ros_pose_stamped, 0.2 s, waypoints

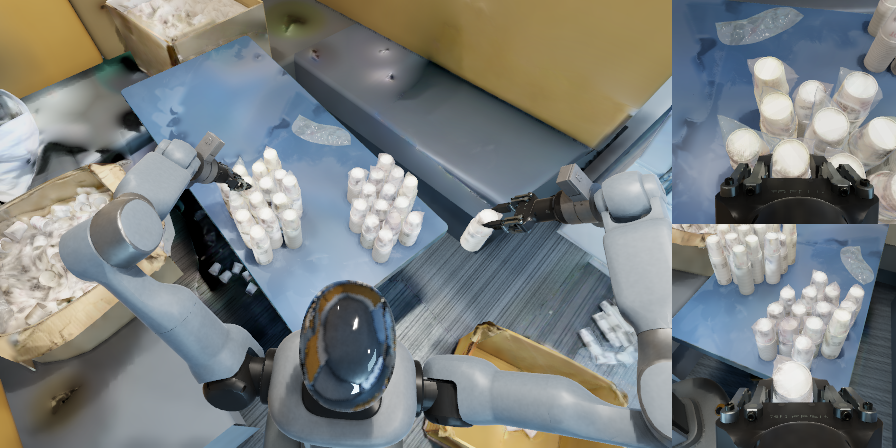R 393 -323 340, 24 55 -80, 91 -41 0, 40. L 551 322 177, 40 -30 -87, -62 -79 -1, 39. Camera -92 12 1170, 47 3 -88, 8 -100 1
right_pose: {position: {x: 0.3931, y: -0.3228, z: 0.3405}, orientation: {x: -0.795, y: -0.516, z: -0.268, w: 0.175}}
right_gripper: {position: 0.0395}
left_pose: {position: {x: 0.5507, y: 0.3219, z: 0.1766}, orientation: {x: 0.912, y: -0.317, z: 0.247, w: 0.080}}
left_gripper: {position: 0.0392}

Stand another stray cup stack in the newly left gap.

right_pose: {position: {x: 0.3931, y: -0.3225, z: 0.3407}, orientation: {x: -0.795, y: -0.515, z: -0.268, w: 0.175}}
right_gripper: {position: 0.0244}
left_pose: {position: {x: 0.5495, y: 0.3208, z: 0.1736}, orientation: {x: 0.912, y: -0.317, z: 0.245, w: 0.083}}
left_gripper: {position: 0.0464}
